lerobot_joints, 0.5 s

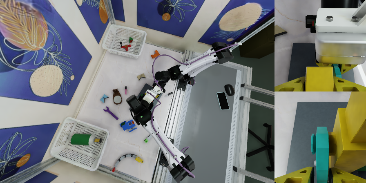R joints 33 73 32 -3 -32 -28, 223 -55 96, 22 77 -59, 96 -27 1, 14. L joints -36 101 84 -48 44 58, 257 -28 178, -17 -73 -66, -97 23 0, 22. Camera 293 115 847, 8 -22 -97, -95 -31 -1
{"right_j1.pos": 33.1, "right_j2.pos": 72.8, "right_j3.pos": 32.1, "right_j4.pos": -3.2, "right_j5.pos": -32.2, "right_j6.pos": -27.7, "right_grip.pos": 15, "left_j1.pos": -35.7, "left_j2.pos": 100.9, "left_j3.pos": 84.1, "left_j4.pos": -48.5, "left_j5.pos": 44.4, "left_j6.pos": 58.2, "left_grip.pos": 24}

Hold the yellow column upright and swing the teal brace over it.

{"right_j1.pos": 30.3, "right_j2.pos": 67.9, "right_j3.pos": 32.3, "right_j4.pos": -9.1, "right_j5.pos": -34.3, "right_j6.pos": -30.2, "right_grip.pos": 14, "left_j1.pos": -35.7, "left_j2.pos": 100.9, "left_j3.pos": 84.1, "left_j4.pos": -48.5, "left_j5.pos": 44.4, "left_j6.pos": 58.2, "left_grip.pos": 0}
